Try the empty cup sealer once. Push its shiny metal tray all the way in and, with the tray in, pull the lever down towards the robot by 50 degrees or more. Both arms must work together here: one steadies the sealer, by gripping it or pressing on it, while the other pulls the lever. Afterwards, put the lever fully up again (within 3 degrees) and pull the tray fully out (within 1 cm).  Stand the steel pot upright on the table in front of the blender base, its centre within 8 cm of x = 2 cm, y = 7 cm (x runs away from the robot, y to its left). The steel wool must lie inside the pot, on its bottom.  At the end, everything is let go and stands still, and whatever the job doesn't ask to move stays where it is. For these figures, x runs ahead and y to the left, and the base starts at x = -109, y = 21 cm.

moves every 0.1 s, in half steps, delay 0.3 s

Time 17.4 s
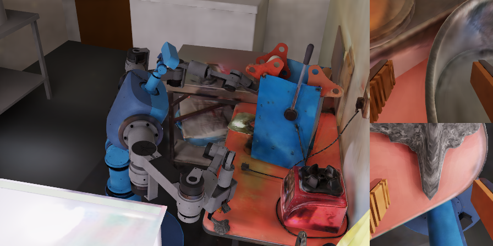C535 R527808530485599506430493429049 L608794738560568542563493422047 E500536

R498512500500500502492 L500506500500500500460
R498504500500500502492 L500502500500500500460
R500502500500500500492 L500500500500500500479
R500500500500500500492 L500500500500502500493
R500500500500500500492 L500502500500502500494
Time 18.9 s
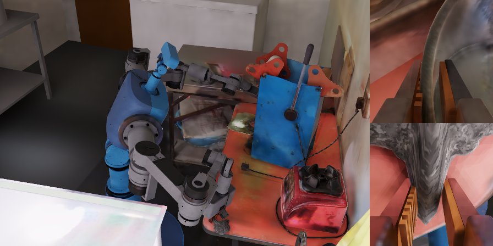C535 R527813530484599506429493430013 L608797738560568542563492422008 E500536

R500478500500500500495 L500478500
R500454500500500500506 L500454500
R518426500498520498500 L500416500
R535408499495540495500 L502384502
R546430500495550495500 L500370498498502498494
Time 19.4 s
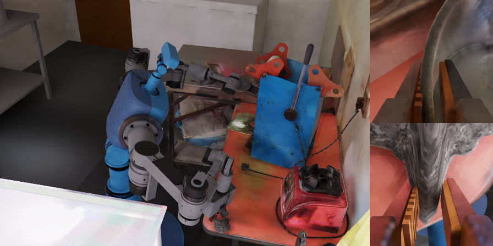C535 R527809530484599506429493430012 L608794737560568542562494422008 E500536

R550456501495556495500 L495370493498506498494
R548468501493556495500 L475400476498528498494
R548472501493556495500 L457428460498548498494
R548476500495556495500 L447462463498552500494
R548476500495556495500 L447484463498554498494
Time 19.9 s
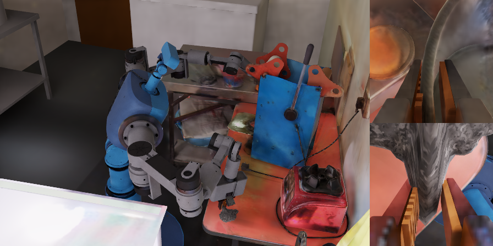C535 R538793530490599506405492471012 L606763733565568534552494415007 E500537

R546474500493556495500 L447496460496554499494
R546474500493556495500 L449496461496554499494
R540478501495546495500 L447496457496554499494
R534482501497536495500 L448496455496554499494
R524488501496524497500 L445496444496554499494
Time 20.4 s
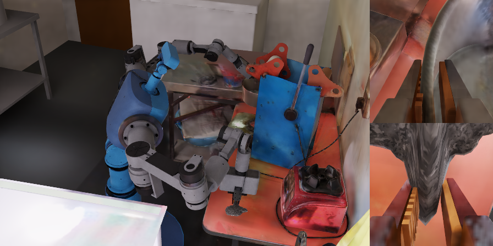C535 R551787530497600503403496526012 L592759722573569497500495400007 E500537

R514492500498516500500 L442496434496554501494
R506496501500508500500 L440498411496548501494
L440496395496544501494
L449498384498534502494
L458498379498522502494
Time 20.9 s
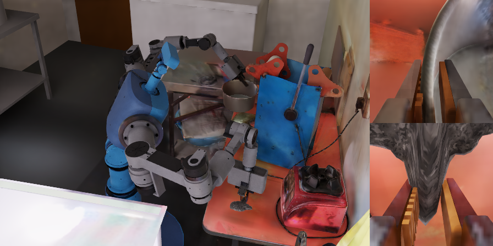C535 R556784530499600500411499545012 L577759705561568461451494413007 E500537

L460498377498518500494
L462498378498518500494
L471504375500516500494
L477508374500512500494
L485514373500508500494
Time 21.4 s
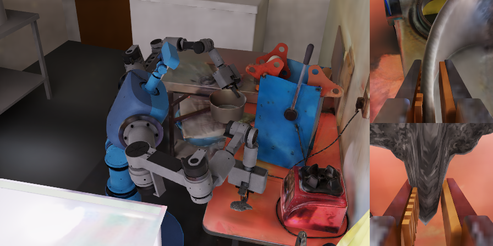C535 R556784530499600500411499545012 L566759677550568447433493426007 E500537

L494518372500506500494
L504524373
L512528374500498500494
L516532373
L518532373500498500494
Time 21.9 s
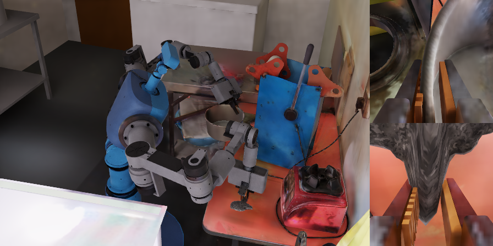C535 R556784530499600500411499545012 L563763641546568443427493432007 E500536

L518532375500496500494
L518534375500496500494
L519542377500496500494
L521548380
L523564396498498502494
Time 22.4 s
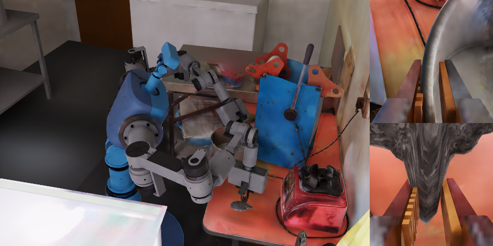C535 R557784530499600500411499545012 L569772609549568445430493429007 E500536

L525578411
L518578442
L507572467
L504550486
L499532494
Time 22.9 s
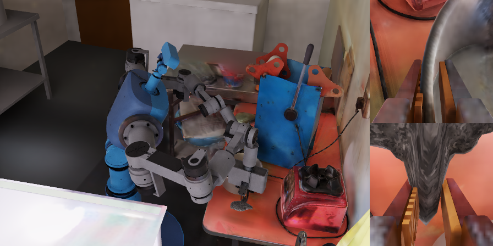C535 R556784530499600500411499545012 L575790584549568445430493429007 E500536

L498514498
L500504500
hold
hold
L500500502500500500522
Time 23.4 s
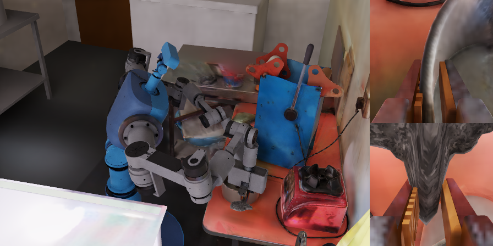C535 R556784530499600500411499545012 L576797583549568445431492428008 E500536

L500500502500500500522
L500478500500498500508
L500460500
L495426509502500500500
L487400520504498503500
L464432558509496505500
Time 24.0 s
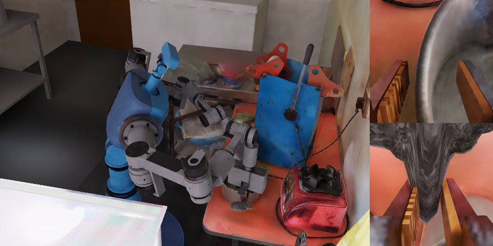C535 R556784530499600500411499545012 L575794582549568446431493428029 E500536

L443472589513494508500
R503498523502500498500 L438490602515492510500
R504498545 L435496604515492512500
R507498584506498497500 L435498604516492512500
R510498616509498495500 L436496602517492510500
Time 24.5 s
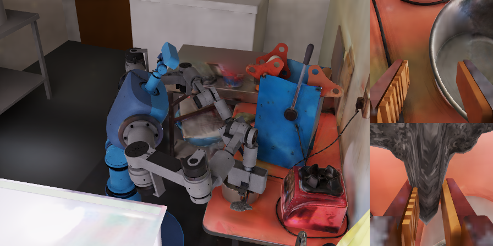C535 R556784531499600501411499546012 L564780598546576454434495425029 E500537

R511498629511498493500 L435498604515492510472
R509498628511498493500 L439500607515492512472
R508524616509498495500 L456506613514488514495
R508548606506498497500 L472510617512486516500
R502582561 L484516619510484517500
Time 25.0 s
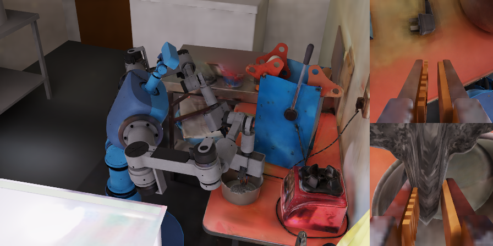C535 R559783559504599509411499546012 L546780625540586469439499421000 E500537

R497608520 L490518620510484515500
R498598500 L515522611507486511500
R498578500 L538524604503488506500
R498552500 L543522583501490504500
R498534500 L540520562500492502500
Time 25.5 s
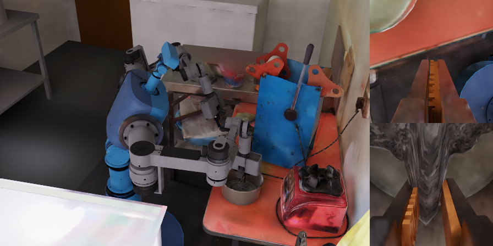C535 R560804573505599512411499545012 L543784656531593482450500414000 E500536

R500516500 L527514540
R500504500 L517508525500496500500
L509504509
hold
hold
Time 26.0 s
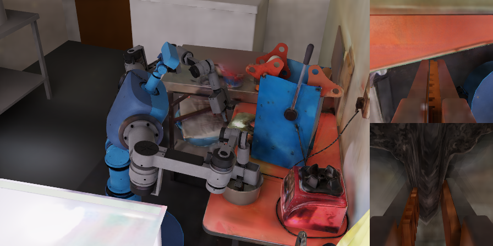C535 R560812573505599512411499545012 L552788671530594485454500411000 E500536

hold
R500500500502500500526 L515500492
R500500500502500500526 L531500484
R500476500500500500508 L544500476
R500454500 L555500471
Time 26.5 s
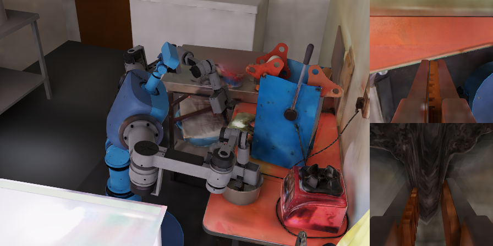C535 R560812574505599512411499545021 L553788672530594485455500411000 E500536

R500414500 L557500470
R500382498 L555500469
R504368501502500498500 L555500467
R506368503505500497500 L557500468
R517370506516502490520 L546500474
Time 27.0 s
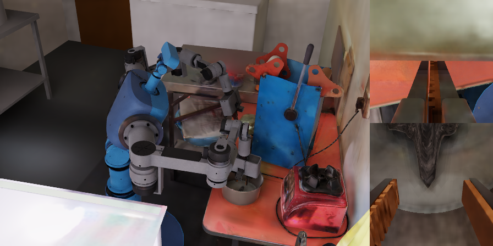C535 R560795574505599512411499545038 L567789665530594485455500411000 E500536

R529370512526502486520 L533500478
R542374516539502479506 L525500483
R550376519548502476500 L520498487
R554378518550502475500 L509498493
R556378518550502475500
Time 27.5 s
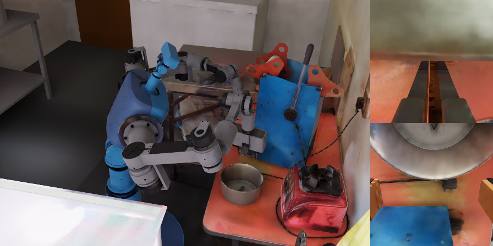C535 R566761577515594531411500545058 L578789659530594485455500411000 E500536

R558378516554502477500 L495482493497502495500
R558380516556502478500 L488464488495506493500
R558386516556502478500 L484452471487512478537
R556390516556500478500 L482446455479514465537
R556396516557498480500 L483462451475516460518
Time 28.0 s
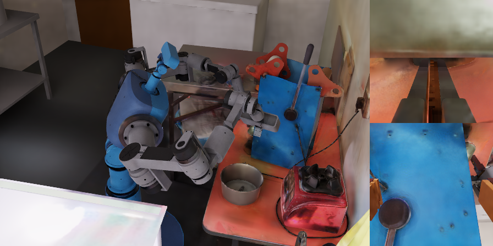C535 R581729582534564569411497545058 L577786657531593482453499412000 E500537

R556400516557498482500 L487478448472516458500
R556404516557500482500 L488488452470510455500
R555404514557500482500 L490490458472504456500
R554406516557498484500 L493492465474498456500
R552408515555498485500 L498494473475492458500
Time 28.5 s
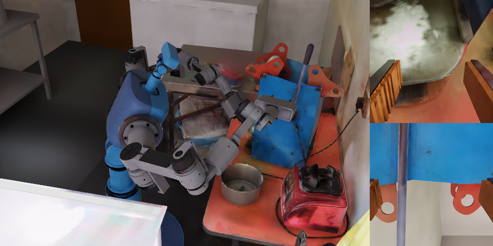C535 R595701587541513591409495541058 L574776642559568457442499419038 E500536

R533444511535498495500 L496498483486494472500
R527456508529498498500 L496500485486492472500
R531444508532500488500 L502496484480488467500
R521466507521498495500 L496500485487494474500
R509484505510498499500 L494500487491496481500
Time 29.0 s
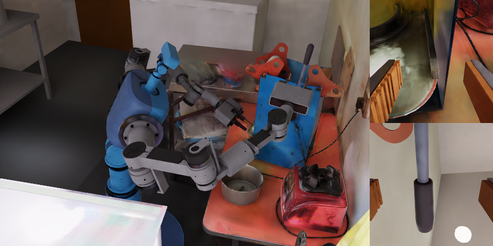C535 R606681590538472588408492537058 L574774637580535451448500415038 E500536

R512480502510500497500 L500498488485490478500
R508486501508500499500 L499498490491492480500
L497500492496496487500
hold
hold
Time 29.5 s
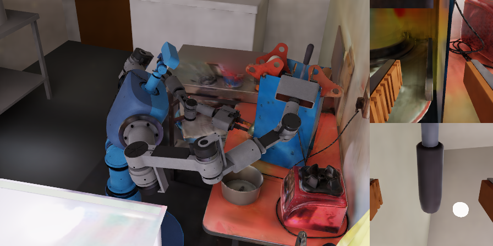C535 R611674592536459584407490535059 L573774634589511455455500411038 E500536

hold
hold
hold
hold
R508492515 L512500488
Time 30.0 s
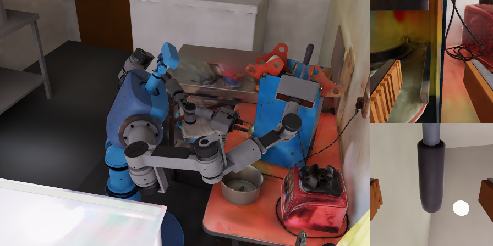C535 R611674592536458584407490535059 L573774634589509456456500410038 E500536

R516482531 L526502475
R518476547 L539504469
R520472557 L547504468
R514480546 L534502476
R506488531 L520500485
R502494512500500500460 L511500493500500500463
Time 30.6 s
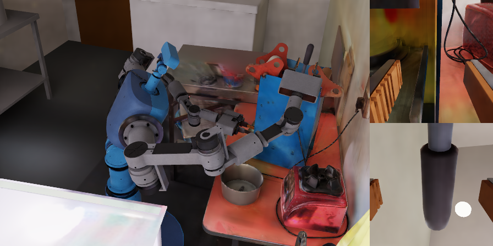C535 R616670600537459583407490536059 L581775629589509456456501410038 E500536

R497498506500500500460 L502500498500500500463
R500500500500500500466 L500500500500500500487
R502500498500500500478
R500500500500500500479
R500500500500500500479
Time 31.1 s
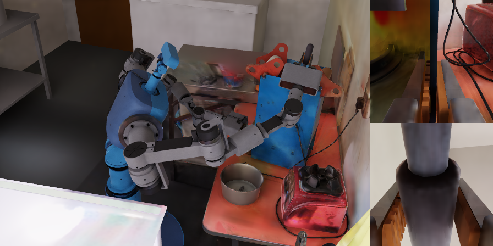C535 R616668604536459584407490535023 L583775627589509456456500410003 E500536

R500500498500500498479
R485498508497500494490
R472498514493500489490
R459498518490500482490
R448498525489500478490
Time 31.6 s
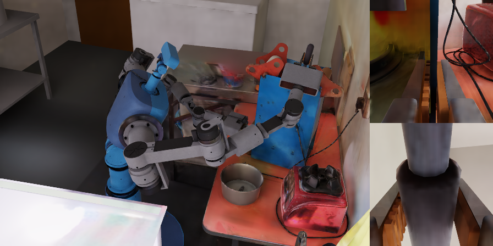C535 R615668605535459584407491535022 L583775627589509456456500410003 E500536

R431504533486500472490
R415510541483500465490
R402522547481500461490
R396532550480500457490
R398546548478500456490
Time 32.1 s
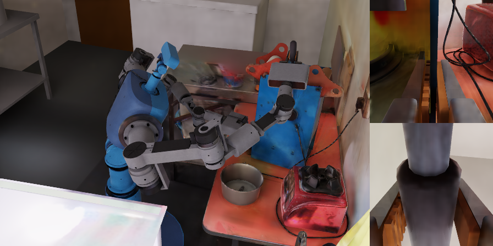C535 R598669613526462589408518535022 L583775627589509456456500410003 E500536

R402556549478500458490
R415558543481500461490
R426560536483500465490
R441554528486500472490
R454546522487500478490
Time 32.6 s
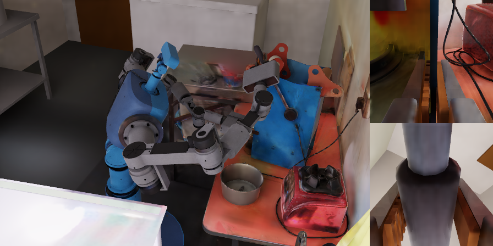C535 R572682626513473595424559527023 L583775627589509456456500410003 E500536

R467538516490498482490
R474530512494498487490
R485516506497500493490
R496504501
hold
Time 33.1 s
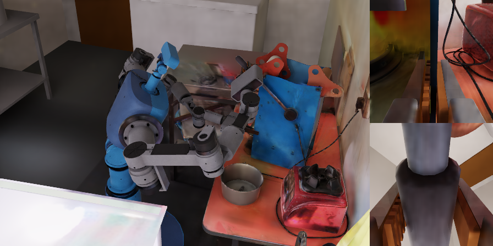C535 R562693631509481598438575521023 L583775627589509456455500410003 E500536

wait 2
R509488495503498507490
R520476491506500513490
R529464484509500520490
R537456479511500522490
R552448473514500528490
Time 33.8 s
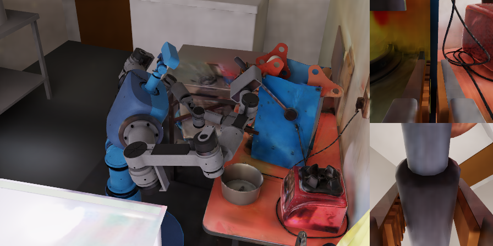C535 R563692631509480597436574522023 L583775626589509456455500410003 E500536

R568440465517500535490
R583438457520498541490
R594440453522498544490
R602452448522500544490
R607460446522500544490
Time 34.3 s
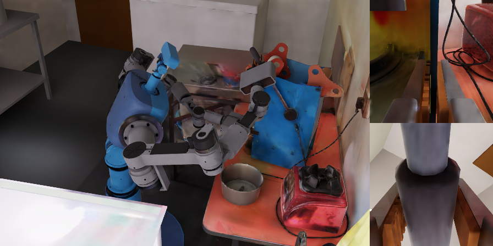C535 R578678623516470594418549530023 L583775626589509456455500410003 E500536

R600474450521500539490
R591486454517502535490
R574494462514502528490
R561498468511500522490
R546500476510500518490
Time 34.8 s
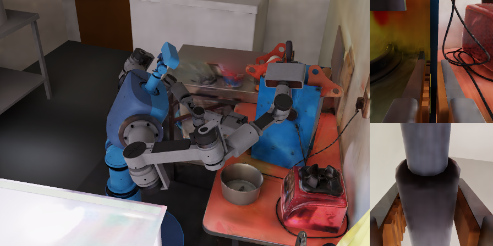C535 R605668610530460587407507535022 L583775626589509456455500410003 E500536

R537504483506502513490
R520502491503500507490
R505500497
hold
hold
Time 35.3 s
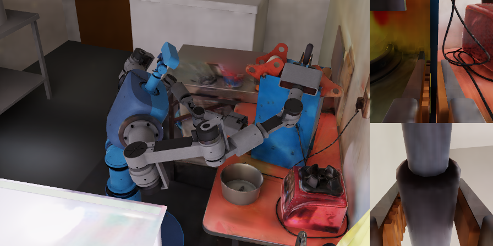C535 R616669604536459584407490535022 L583775626589509456455500410003 E500536

R500500498500502500533 L500500500500500500532
R500500498500502500533 L500500500500500500532
R494508483500500500520 L481498507500502500513
R488516470 L463496517
R478526440 L453500536513500494500
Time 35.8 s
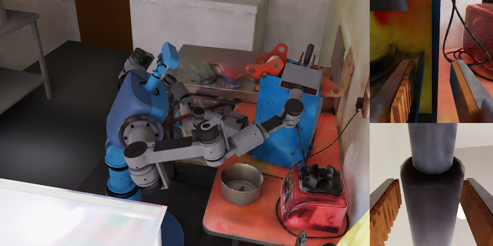C535 R616668604536459584407490536045 L583775627589509456456500410028 E500536

R471536421 L445504547526500486500
R477534422 L463510545537502479500
R481530437 L484514538544502474500
R486520460 L495512536544502472500
R491512475 L493514535546502472500
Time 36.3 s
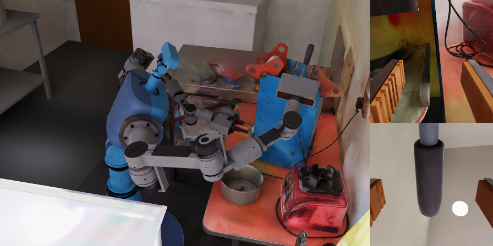C535 R611674591536459584407491535055 L573774634589508456455516412035 E500536

R496504487 L493514535546502472500
R499502496 L493514533546502472500
L495514534546502472500
L495514534546502474500
L501514535548502474500
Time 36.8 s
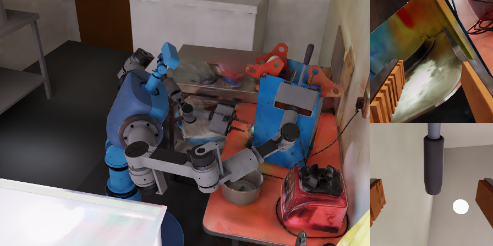C535 R608678583536459583407491536055 L570778643590503456465566433035 E500536

L505516535548502474500
L511516534548502474500
L516516532548500474500
L525516526544500476500
L533516521542500478500
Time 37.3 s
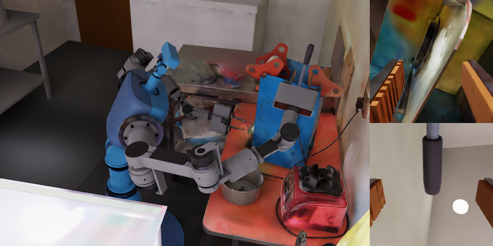C535 R608678584536459583407491536055 L571782652589501455485594471035 E500536

L546510500526500487500
L555502479509500495500
L542498478
L525498483
L511500491500500500466
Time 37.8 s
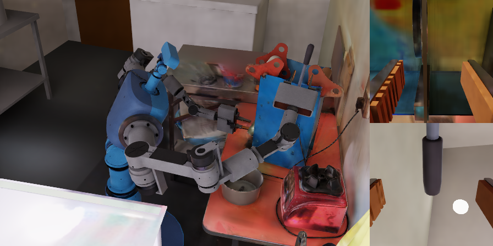C535 R608678584536459584407491536055 L581785655590500456500600500035 E500536

L503500496500500500466
L500498498500500500491
L500502500
hold
hold
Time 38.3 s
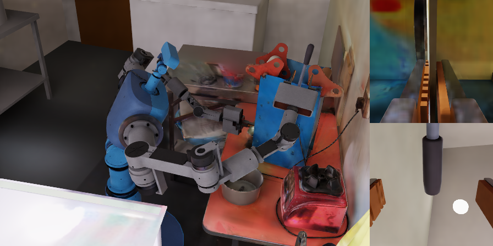C535 R608678584536459584407491536055 L585784653590499456501600500004 E500536

hold
L485502506
L472502514
L455502522
L443500530
L439502532
L437504532
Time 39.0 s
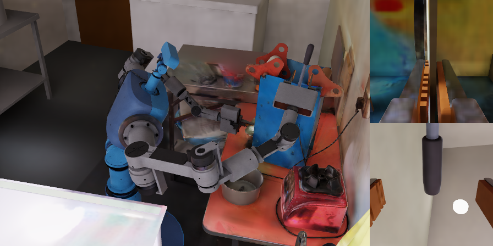C535 R608677584536459583407491536055 L579784656590499456501600500004 E500536

L445502529
L456502524
L471502516
L481502509
L491502505
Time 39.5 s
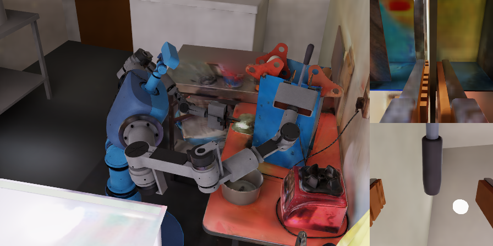C535 R608677584536459584407491536055 L564784663590499456501600500004 E500536

hold
hold
hold
L498500500500502500528
L498502500500502500528
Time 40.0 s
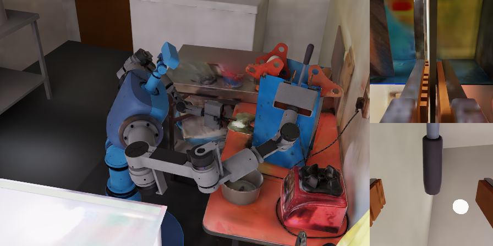C535 R608677584536459583407491536055 L562784664590499456501600500004 E500536

L485500508500500500510
L471498516
L459500522
L450500527
L463502521
L476502513
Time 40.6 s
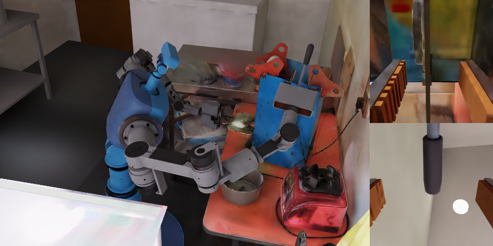C535 R608677583536459583407491536055 L557785667589500455500600500032 E500537

L489500507
hold
hold
hold
hold
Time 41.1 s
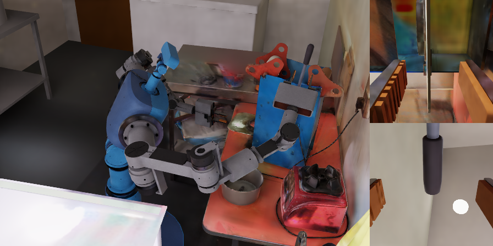C535 R608677584536459583407491536055 L551785670589500455500600500032 E500537

hold
hold
hold
hold
hold
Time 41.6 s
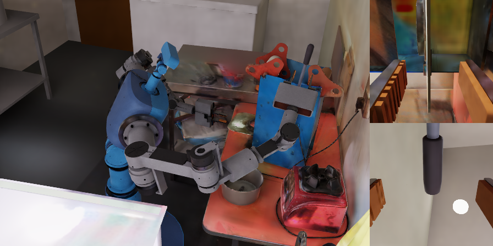C535 R608677584536459583407491536055 L551785670589500455500600500032 E500537

hold
hold
hold
hold
